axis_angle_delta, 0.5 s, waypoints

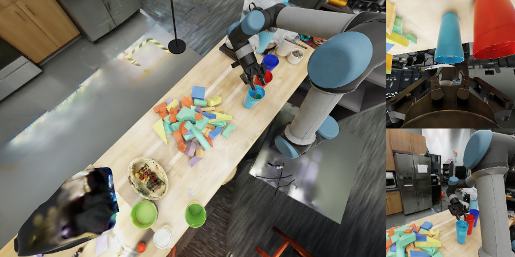R 333 -80 193, -78 45 -44, -50 -87 0, 48. Camera 407 477 917, 14 -26 -95, -88 -47 0

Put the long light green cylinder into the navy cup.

position: 1.7 6.8 -2.4; rotation: -0.74 -0.43 0.52 31.1; gripper: 4.8
